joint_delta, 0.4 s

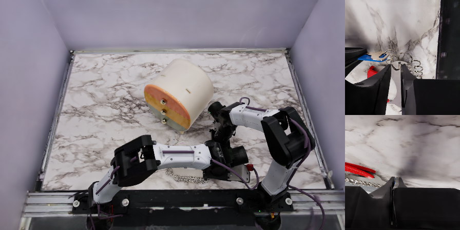R joints 28 102 55 -49 -19 35, 168 -128 15, -26 24 -94, -16 -97 -20, 3. L joints -78 121 91 -45 0 22, 107 -108 30, 7 -23 -97, -98 16 -11, 17. Camera -164 38 965, 49 0 -87, -1 -100 0

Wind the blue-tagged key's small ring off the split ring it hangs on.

R502499499498496502497 L500500500500500500501
